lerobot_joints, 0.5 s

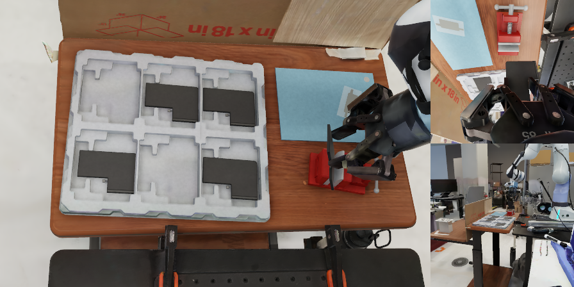R joints -22 9 -4 -138 34 135 -131, 441 -132 129, 6 39 -92, -98 19 1, 43. Camera 148 200 851, 38 -19 -91, -9 -98 16
{"j1.pos": -21.6, "j2.pos": 8.7, "j3.pos": -3.8, "j4.pos": -138.4, "j5.pos": 33.6, "j6.pos": 135.2, "j7.pos": -130.8, "grip.pos": 50}

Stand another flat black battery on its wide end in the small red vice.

{"j1.pos": -32.8, "j2.pos": 21.2, "j3.pos": -5.3, "j4.pos": -123.9, "j5.pos": 43.8, "j6.pos": 114.7, "j7.pos": -146.3, "grip.pos": 4}
